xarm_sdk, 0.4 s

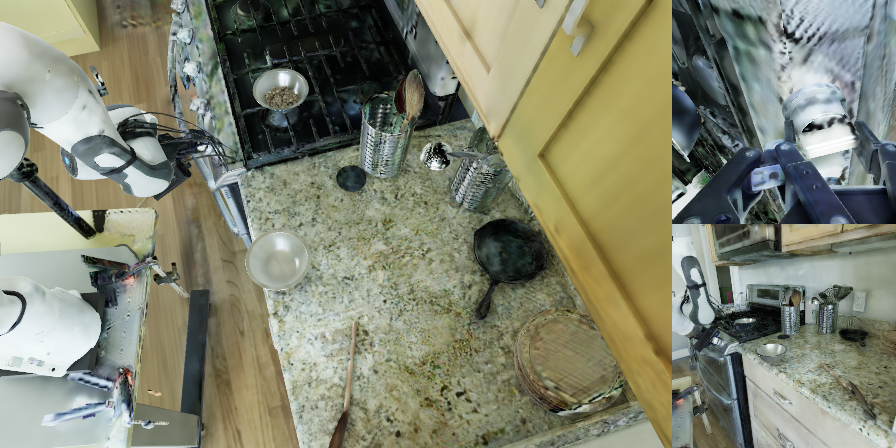R 284 440 14, 56 53 -64, -75 -1 -67, 46. Camera 561 -267 945, 4 44 -90, 100 -8 1
arm.set_servo_cartesian([283.7, 440.2, 13.8, -133.7, 22.9, -67.1])
arm.set_gripper_position(443)

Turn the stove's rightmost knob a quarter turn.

arm.set_servo_cartesian([283.9, 441.9, 15.2, -131.9, 6.7, -52.1])
arm.set_gripper_position(64)
